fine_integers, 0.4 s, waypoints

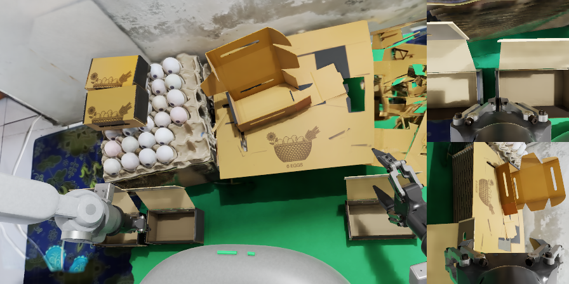R 366 -260 267, 74 47 -47, 51 6 86, 97. L 240 311 69, 0 0 -100, 10 -100 0, 6. Camera 161 -203 1006, 32 33 -89, 10 -94 -32
36593,-25951,26676,13897,19649,13306,9655,23953,31120,6907,31332,1514,19,573

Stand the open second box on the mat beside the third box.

36588,-25955,26664,13889,19650,13313,9657,23759,31353,5735,31361,1476,-37,250
